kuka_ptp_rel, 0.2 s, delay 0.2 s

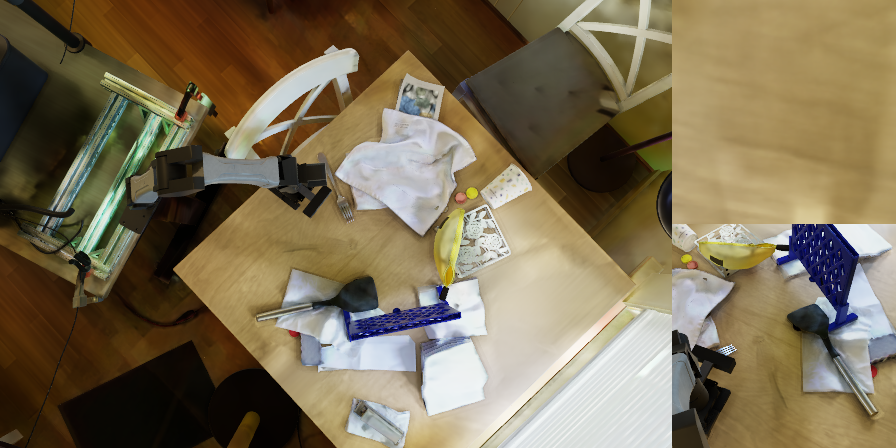R joints 33 125 87 -51 2 43, 300 221 13, 3 -2 -100, -17 -98 1, 52. Camera 531 114 1462, -3 4 -100, 88 47 0

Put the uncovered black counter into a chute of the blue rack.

PTP_REL {A1 -0.01, A2 -0.14, A3 -0.11, A4 0.21, A5 -0.35, A6 -0.16}
GRIP(38.7)
